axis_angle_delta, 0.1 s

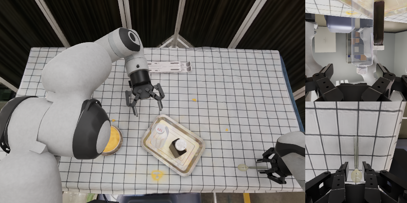R 298 -437 51, -3 26 -97, -99 -10 1, 28. L 440 47 195, -92 -34 -17, 35 -94 -1, 85. Camera 216 21 858, 37 2 -93, 9 -100 1

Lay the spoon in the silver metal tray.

right position: 0.0 -0.2 -0.2; rotation: 0.24 0.05 -0.97 0.4; gripper: 2.8
left position: 0.0 0.0 0.0; gripper: 8.5
